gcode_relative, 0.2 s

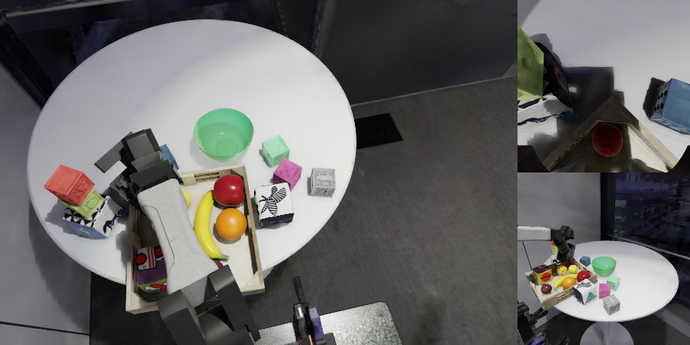R 523 165 57, 45 42 -79, 65 -76 -3, 49. Camera 150 1 766, 47 -12 -88, -25 -97 0

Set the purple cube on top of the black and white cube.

G91 G1 X-10.1 Y-3.1 Z34.0 A0.7 B-1.3 C-4.5 S73.8
